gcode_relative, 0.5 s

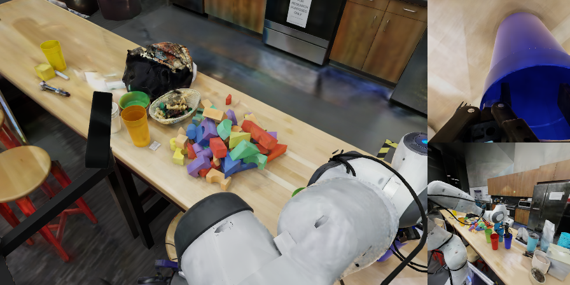R 352 -265 131, 11 -21 -97, 88 47 -1, 46. Camera -196 -18 871, 61 31 -73, 44 -90 -1

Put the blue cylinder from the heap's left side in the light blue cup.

G91 G1 X-0.1 Y-0.1 Z18.9 A0.0 B0.0 C0.0 S45.7
